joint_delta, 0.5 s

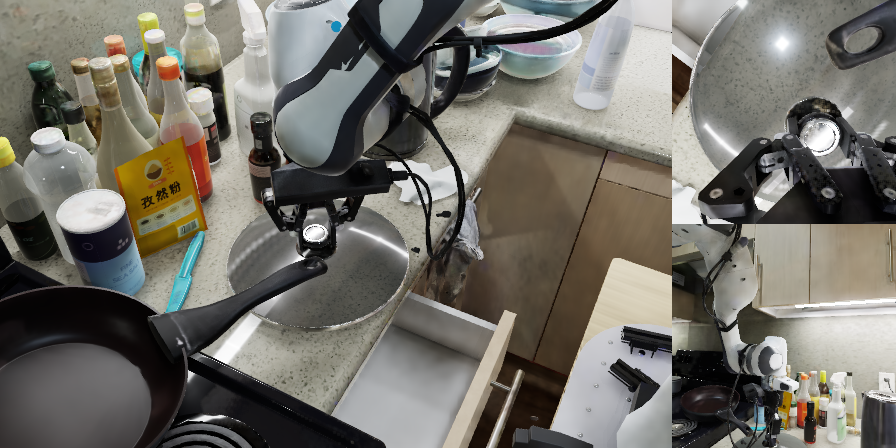R joints -7 14 1 -135 1 148 43, 505 -52 64, -2 1 -100, 75 66 -1, 41. Camera 166 477 669, 37 -64 -68, -86 -50 0

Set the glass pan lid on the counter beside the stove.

R529523499504491527549460
